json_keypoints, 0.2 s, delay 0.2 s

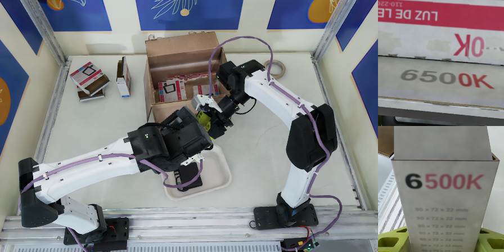R 232 -43 211, -39 73 -56, 92 27 -28, 37. L 220 44 282, 82 -3 -57, -35 77 -54, 91. Camera -175 18 942, 51 -3 -86, -7 -100 -1
{"right": {"points": [278.7, -131.2, 277.8, 205.6, -51.2, 218.8, 257.8, -35.6, 202.7]}, "left": {"points": [122.1, 48.1, 351.5, 200.7, 87.0, 252.5, 239.8, 1.9, 312.4]}}

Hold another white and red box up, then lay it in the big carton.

{"right": {"points": [278.8, -131.2, 277.9, 210.9, -49.7, 217.3, 252.8, -37.1, 204.4]}, "left": {"points": [121.8, 49.2, 351.5, 203.9, 81.9, 258.3, 236.0, 11.4, 306.6]}}
